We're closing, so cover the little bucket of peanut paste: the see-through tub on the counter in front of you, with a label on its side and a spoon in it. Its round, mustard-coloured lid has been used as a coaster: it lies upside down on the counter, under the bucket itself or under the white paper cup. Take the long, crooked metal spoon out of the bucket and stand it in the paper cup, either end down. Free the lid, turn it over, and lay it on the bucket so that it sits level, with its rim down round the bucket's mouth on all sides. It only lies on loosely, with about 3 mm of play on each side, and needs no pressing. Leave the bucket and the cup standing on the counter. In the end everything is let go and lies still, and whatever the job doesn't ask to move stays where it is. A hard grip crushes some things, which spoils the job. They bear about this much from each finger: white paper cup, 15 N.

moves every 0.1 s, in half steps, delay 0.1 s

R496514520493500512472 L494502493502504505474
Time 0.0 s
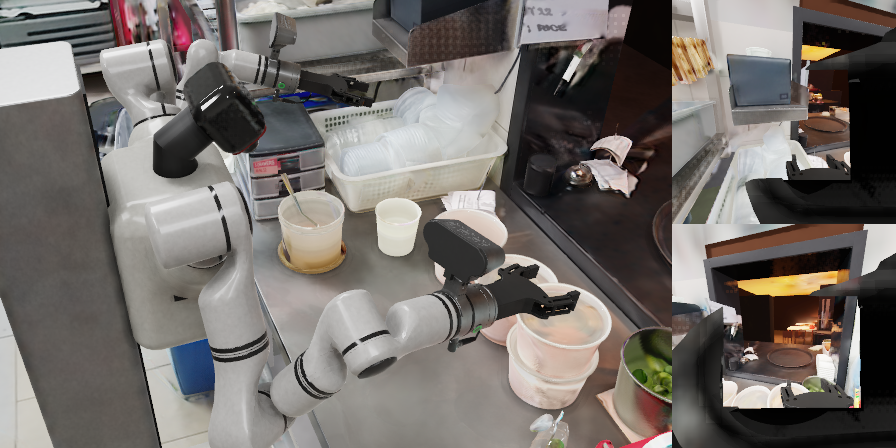C536 R578666443578527557559498419058e487683401 L519670590596528509510498400058e423687557

R493526543485502526472 L487506484504510510474
R496524574476500531482 L476508473509516519483
R500518591470502535500 L468512467511520526500
R478506606472500532500 L463512463514524529500
R460496609476500527500 L462514461516526530500
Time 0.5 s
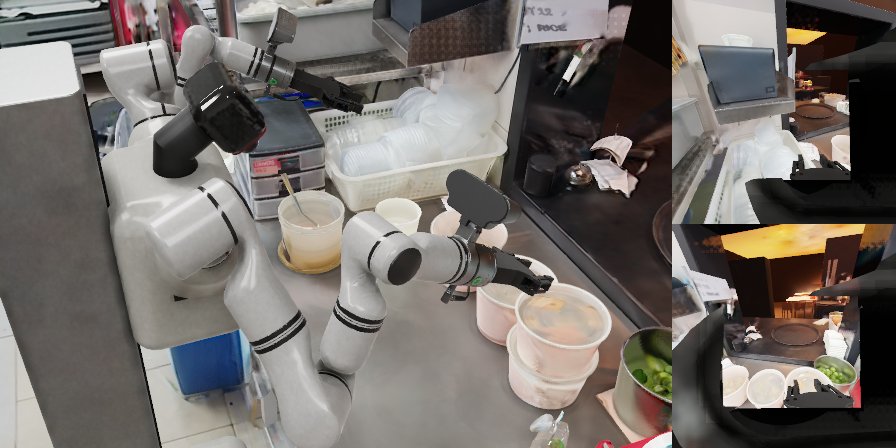C536 R575672461567558548557502418035e505672405 L513672583590544498495505400036e420681566

R430506601479498526500 L461516462515526532500
R413512590482498523500e569424589 L461516464513526531500
R398524575482498523500e546434582 L460516466514526529500
R392530562482498523500 L459518464514526529500
R394536564480498527500 L458520465515526532500
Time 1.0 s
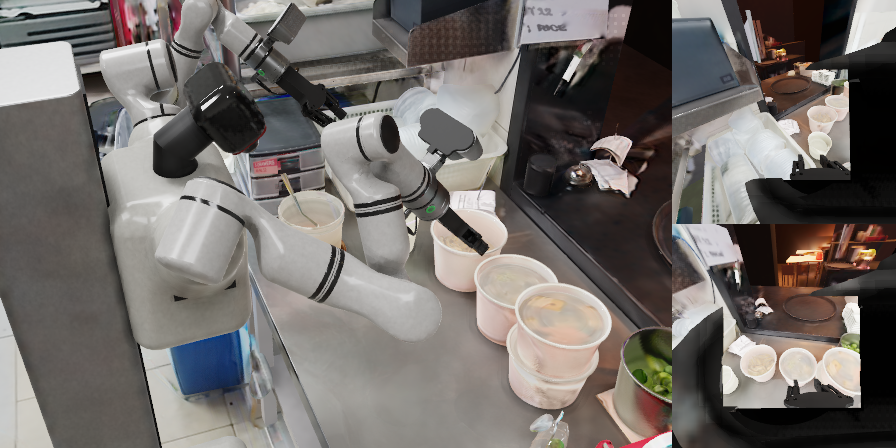C536 R552679483550579536555504417035e524654427 L503678572572567484470511405036e419667580

R399538567478498528500e516432582 L459520468516526530500e497432544
R405534580480498528500 L459520472514526529500e492432540
R406534591481498531500 L456522475514524529500
R405536595483498532500 L457522474514524529500
R403538594483498530500e467462590 L458524472514526529500
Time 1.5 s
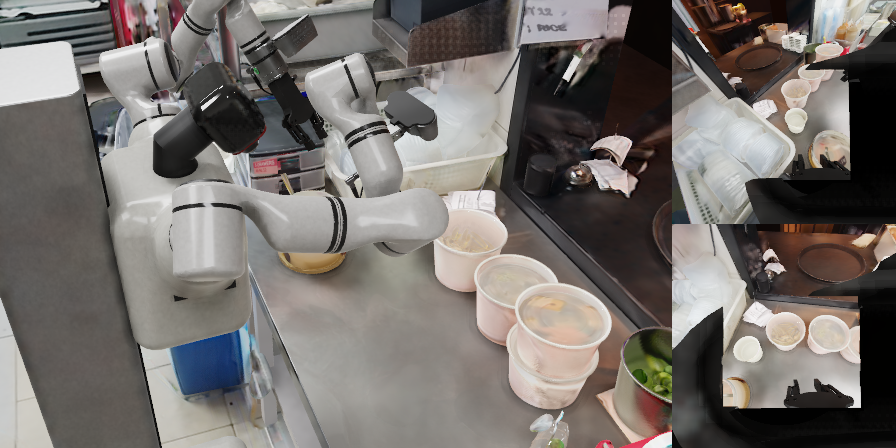C536 R528689502526595519553503415035e523642450 L492684564546586480446509416036e422653589

R400538591484498528500e463456584 L458524476514526529500e512434524
R403534590486498524500 L458524476512524529500e511430522
R406534582486498523500 L461520484514520525500
R409534575486498523500 L468520483510520523500
R430526555491500516500 L477514488508516516500
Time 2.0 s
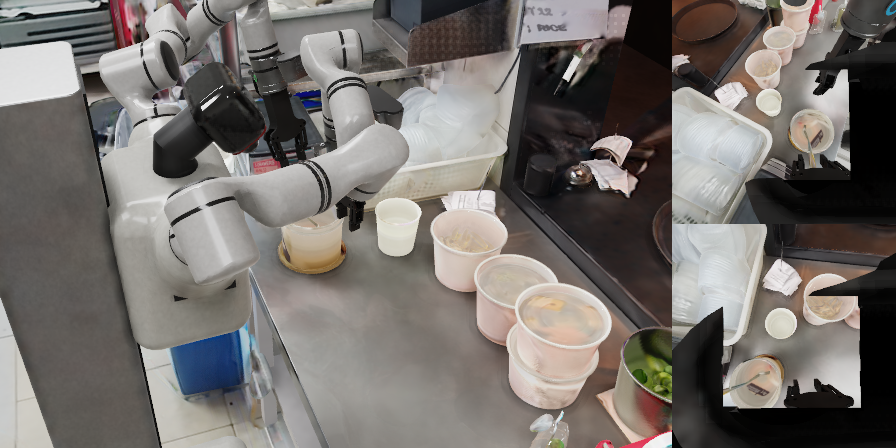C536 R505698523503600505552503414035e512635469 L481692558518597482429500430036e427641593

R449518540494500510500 L486508492504510510500e506464507
R475508520496498505500e479480519 L492504494502506505500e493468506
R490500509e496486505
hold
hold
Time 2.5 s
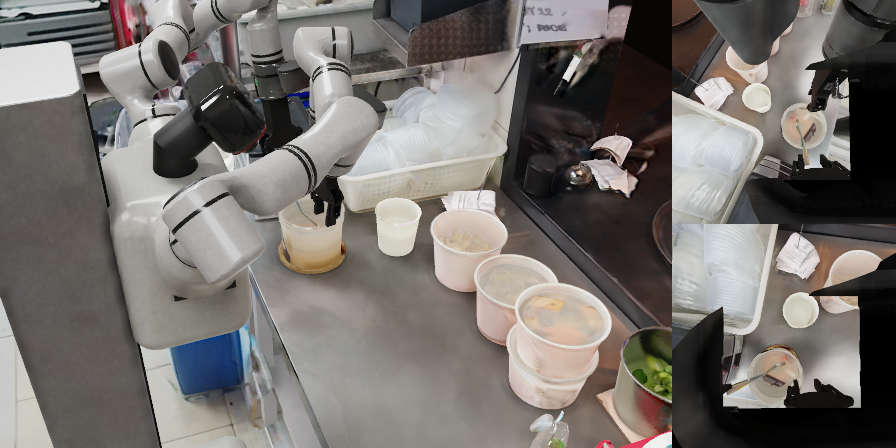C536 R499701528499600503552503415035e505632476 L479693557513598483426498433036e429638594

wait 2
R502518505 L502518505
R503534508 L503536508
R502542505 L501544507500496500500
R501540503 L501542503
R500538500 L500538500
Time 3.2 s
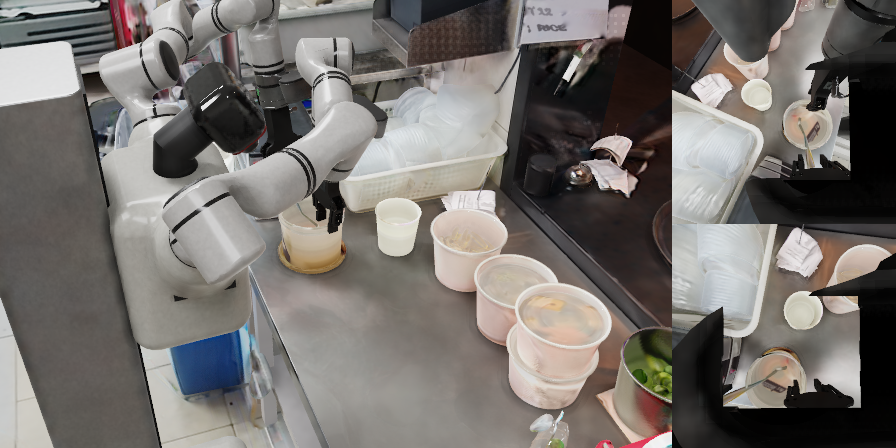C536 R500707530499600503552503415035e504634477 L479700558513598484426499433036e428641593

R498536499 L501536498
R498520499 L501522498
R498508499e506496496 L500508500
Re506492496
hold
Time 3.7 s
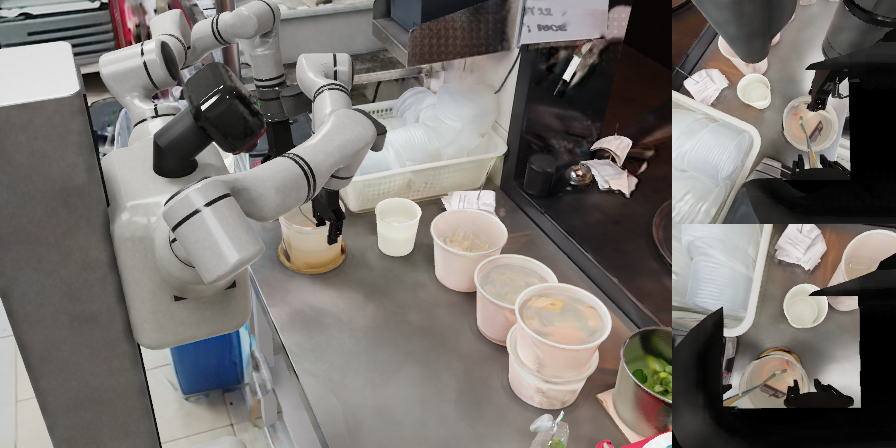C536 R499712530499600503552503415035e504636476 L479705558513598484426499433036e426645592

hold
hold
hold
hold
R498500499500500500466 L500500500500500500464
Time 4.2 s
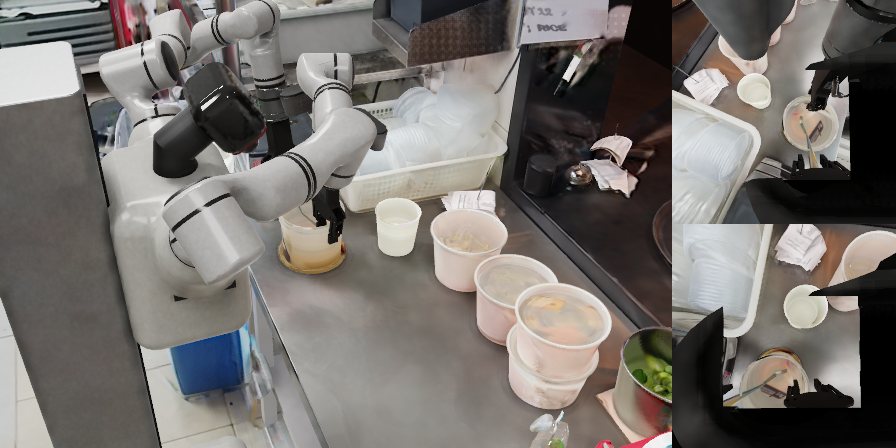C536 R499712530499600503552503415035e505636476 L479705558513598484426499433036e426645592

R498500499500500500466 L500500500500500500464
R500500500500500500479 L500500500500500500477
L500500500500500500485
L500500500499500502486
L500500500500500500486
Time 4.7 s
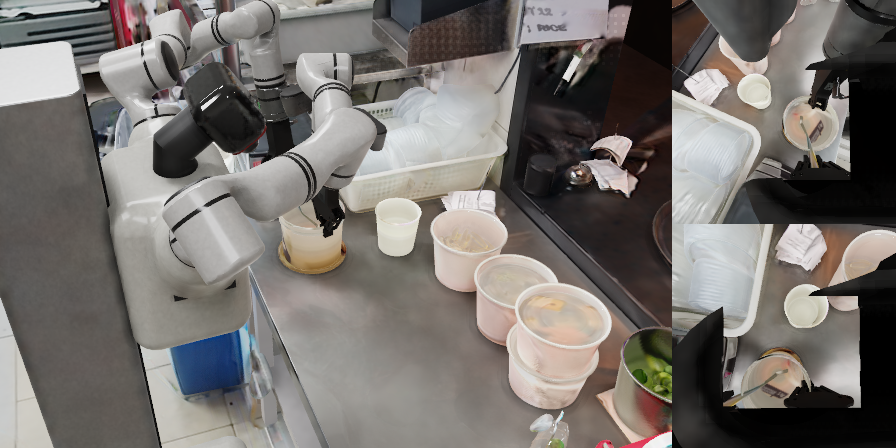C536 R499712530498600503552503415004e505636476 L480705558513598483426499433015e426645592

hold
hold
L496488505
L494478508
L488458519
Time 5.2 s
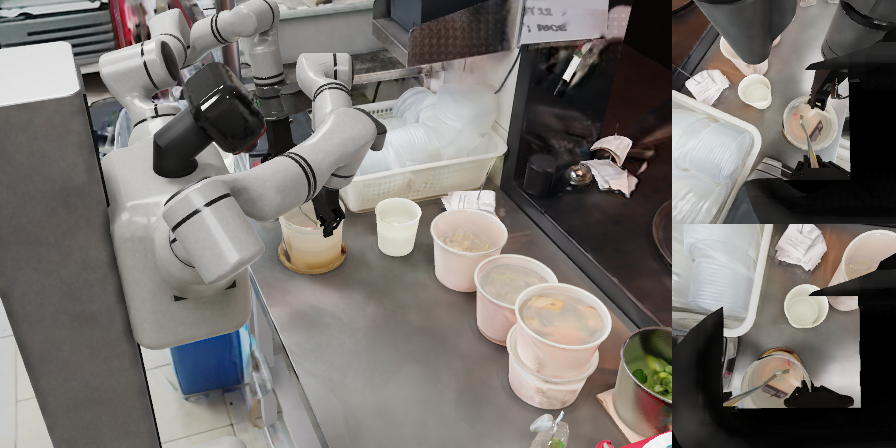C536 R499712530499600503552503415004e505636476 L479701559514598483426499433015e425642593

L482440527
L477422536
L471410540
R500494500e508484497 L469406544e465406501
R500490500e508480497 L469406544e461400495
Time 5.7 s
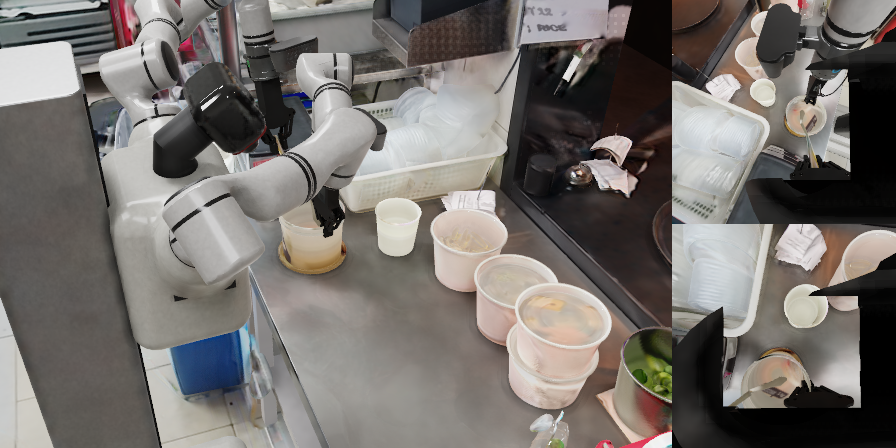C536 R499712530499600502552503415005e506635475 L474683567513598483425498434015e423630594

R512468487 L489404543506498502490
R521448476 L504408538507498503490
R548464446 L548436520513500501490
R565486425 L580466505516500502490e570430483
R576500406 L601484492518502499490e586448481
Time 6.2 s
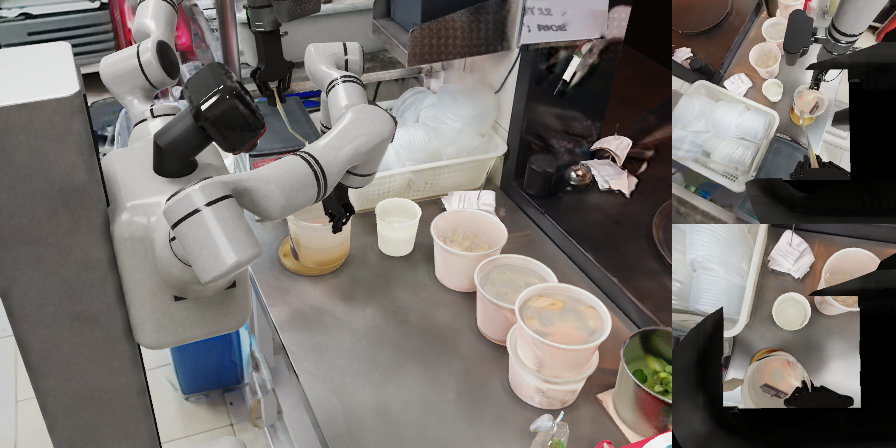C536 R507705518499600502553502415004e514633466 L479667574508599490427499432015e428612592

R574498409 L603490486519502497490
R571500412 L597504475518504499490
R572500415 L594512472517504501490
R550516441 L588516471516502502490
R532530465 L584518470516502502490e589492452
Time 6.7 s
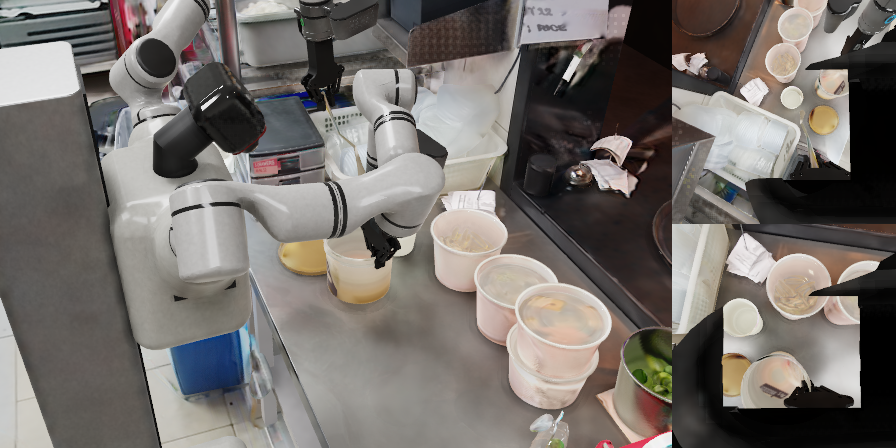C536 R525706496499600501552501415004e526637447 L502668571508599507428510431015e451607585

R508532490 L565514473513504501490e563488457
R504528502 L552508478507502499490
R499516508 L526504489
R497504507 L509502493
R497498507
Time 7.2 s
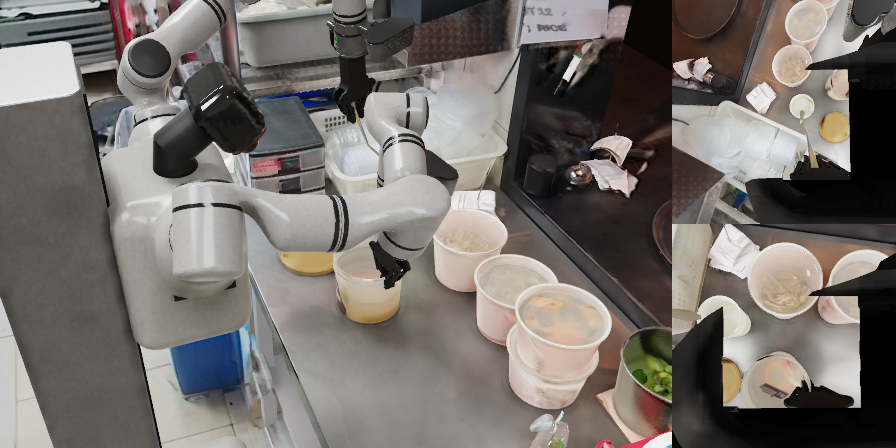C536 R526712494499600502552502415004e527641442 L512670567507599513427514433015e463606578

R497498507
R498498506
R500500506
R500500506
hold
hold
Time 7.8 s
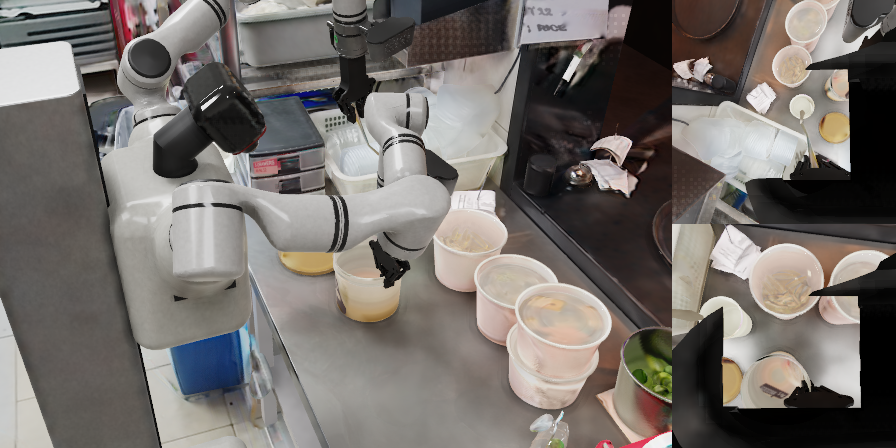C536 R526712495499600503552503415004e527640442 L512670567507599513427514433015e464608578

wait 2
R500500500500500500527 L512524498
R500500500500500500527 L523550497
R501490498500500500520 L525572491
R501478498500500500505 L523580486
R499450487 L520582482
R497426475 L518582482
